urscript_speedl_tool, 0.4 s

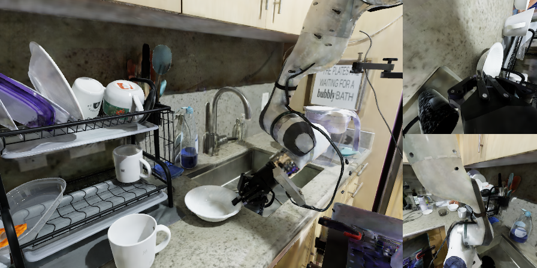R 120 438 655, -74 67 -7, -67 -74 -8, 8. Camera 470, 0 30 95, 100 -2 0

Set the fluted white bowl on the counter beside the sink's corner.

speedl(in_tool([-0.005, 0.022, 0.005, 0.01, 0.00, 0.00]), a=5)
rq_move(172)
